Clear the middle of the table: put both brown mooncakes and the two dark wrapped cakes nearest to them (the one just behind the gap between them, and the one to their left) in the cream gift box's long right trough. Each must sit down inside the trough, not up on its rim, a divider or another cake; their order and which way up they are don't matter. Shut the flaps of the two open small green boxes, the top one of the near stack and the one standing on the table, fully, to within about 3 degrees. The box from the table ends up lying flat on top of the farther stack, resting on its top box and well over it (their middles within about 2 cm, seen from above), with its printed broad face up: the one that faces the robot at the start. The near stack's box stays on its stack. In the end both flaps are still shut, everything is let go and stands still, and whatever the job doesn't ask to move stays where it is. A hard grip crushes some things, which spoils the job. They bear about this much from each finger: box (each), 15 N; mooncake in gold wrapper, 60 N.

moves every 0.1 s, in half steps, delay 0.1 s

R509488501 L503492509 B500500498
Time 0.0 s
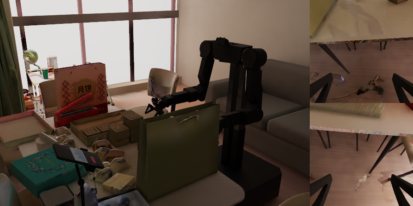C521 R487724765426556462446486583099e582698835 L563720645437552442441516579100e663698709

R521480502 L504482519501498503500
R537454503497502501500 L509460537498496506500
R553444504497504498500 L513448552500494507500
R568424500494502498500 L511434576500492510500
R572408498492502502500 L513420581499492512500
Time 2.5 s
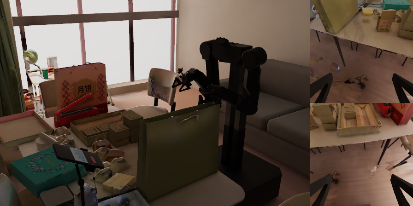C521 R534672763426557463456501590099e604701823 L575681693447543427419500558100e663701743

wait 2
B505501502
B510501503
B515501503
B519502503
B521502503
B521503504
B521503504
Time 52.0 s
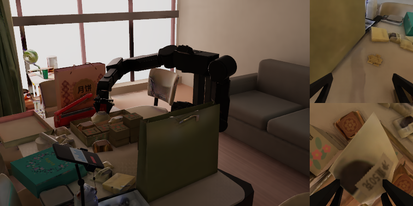C521 R419684675494595470402500521055e437621764 L519680611460542419410500544099e597701675

R458498617
R453510616501502499500
R449520617501504499500
R452556600e522504543
R460586586504506501500e513520524
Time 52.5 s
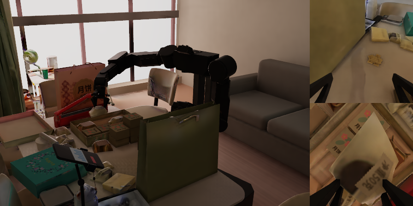C521 R410687700495594467401501516055e442617780 L519680611460542419410500544099e597701675

R476606554506504500500
R487598526
R494586506
R506584506
R503562508
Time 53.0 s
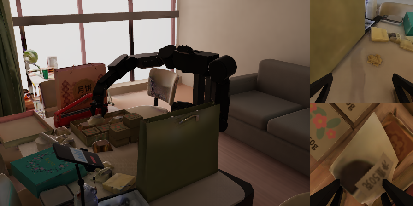C521 R407708706494595468402500518055e443622780 L518680611460542419410500545099e597701675

R497544509
R499524504
R502516504
R502510504
R502510504501500499504
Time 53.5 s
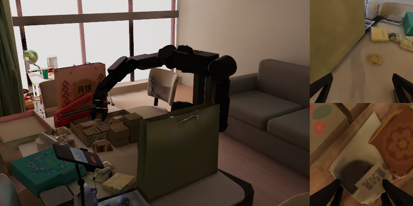C521 R406712706494595469402500518055e442625778 L518680611460542419410500545099e597701675

R502510504
R502510504
R503510503
R503506500
R503504500
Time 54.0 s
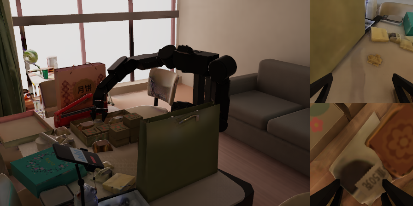C521 R406713707494595469402500519055e442625778 L518680611460542419410500545099e597701675

R503504500
R503504500
R504504498
R504502498
R504502498
R504502498
R504502498
R504502498
R504502498
hold
R503500500500500500517
R501498501500500500517
R500482500500500500512
R491460497
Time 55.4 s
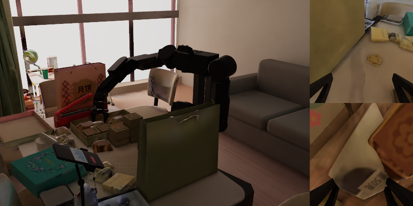C521 R408715708496596471402501518070e442625778 L518680612460542419411500545099e597701675

R489424495
R483394492493502504500
R480370475493510507500
R486366454495518506500
R506400415496524502500
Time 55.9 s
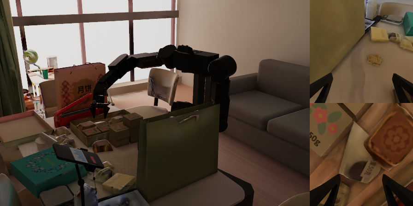C521 R409699706496597475403502525070e442622778 L518680612460542419411500545099e597701675

R514434398497530500500
R529464379497530497500
R532470376497528497500e475546421
R524466385499530499500e479542414
R518468388497534500500
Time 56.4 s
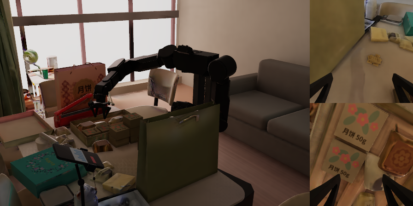C521 R414694683492598483416502555070e438628764 L518680612460542419411500545099e597701675

R519476392499532499500
R515472391500532500500
R510478396501536499500
R504482402504538498500
R501488405506538497500e501478377
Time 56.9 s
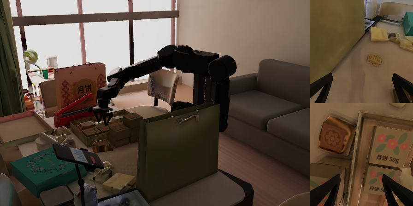C521 R422694658492599490436502577070e436635737 L518680612460542419411500545099e597701675

R500492404504538498500e508470372
R492514424504532501500
R491538439503526500500
R488552475504522496500
R486554495503516497500
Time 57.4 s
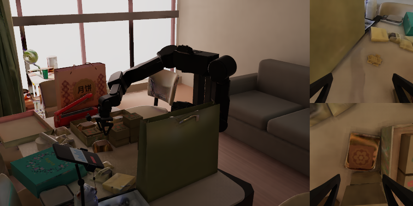C521 R427701638492600496453500588070e440636713 L518680612460542419410500545099e597701675

R480538506500510497500
R480522506497508497500
R483502503496508499500e496492502
R484492502499506499500e494486500
R480484503
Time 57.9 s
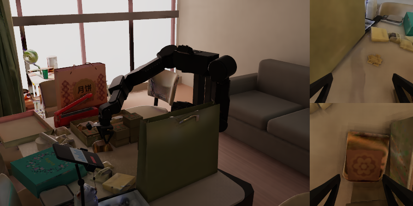C521 R428710639494600497455500589070e442641710 L518680611460542419410500544099e597701675

R474478498496506504500
R479478496496504502500
R480478498
R480482501497504503500
R487490502
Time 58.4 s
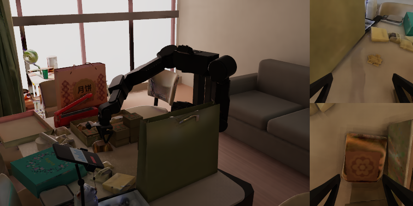C521 R426708638492600496456500590070e442640709 L518680611460542419410500544099e597701675

R494498503
R494498503
R496498504
R496500504
R496500504
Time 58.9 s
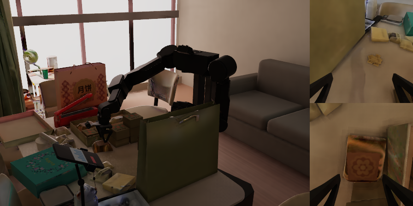C521 R425707638492600496456500590070e442640709 L518680611460542419410500544099e597701675

hold
hold
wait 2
R497510500500498500508
R494518500500496500508
R493526502501498499505
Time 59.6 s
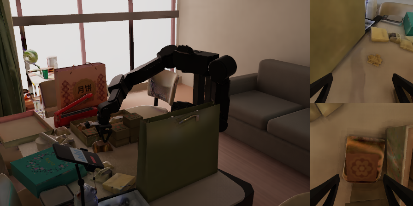C521 R424707638492600495455501589077e442640710 L518680611460542419410500544099e597701675

R496532504501498499500
R503538503
R508536500
R511534494
R518534490
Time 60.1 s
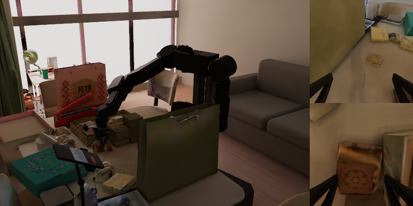C521 R421713639491599495455500589077e443642710 L518680611460542419410500544099e597701675

R520536491
R518536495
R515524493
R514516494
R513512495
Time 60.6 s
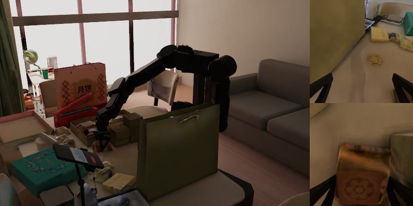C521 R422717639491599495455500589077e444644708 L518680611460542419410500544099e597701675

R514512497
R514510497
R513508495
R508504497
R503500497
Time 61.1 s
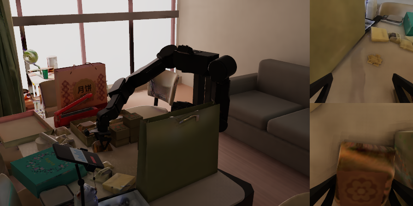C521 R423718638492600496455500589077e445645708 L518680611460542419410500544099e597701675

hold
hold
R501500499500498500494
R501500499500498500494
R500500500500500500488
R500500500500500500488
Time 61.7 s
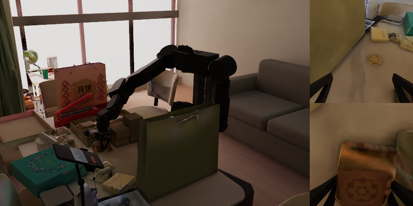C521 R423718638492600496454500589068e445645708 L518680611460542419410500544099e597701675

R500500500500500500488
R500500500500500500488
R500500500500500500494
R500500500500500500494
R494486500500500500494
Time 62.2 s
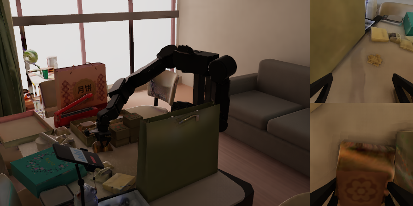C521 R423718638492600496454500589062e444644708 L518680611460542419410500544099e597701675

R486472500500500500504
R477440501
R467410499
R463378507497498506500
R471368513497498506500
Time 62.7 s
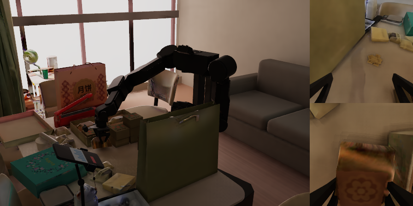C521 R421706639495600497455500590062e441638711 L518680611460542419410500544099e597701675

R481386543496494507500
R492406570496492507500
R498450606499492504500
R500476616499490504500e476464621
R507488620500490503500e485466623
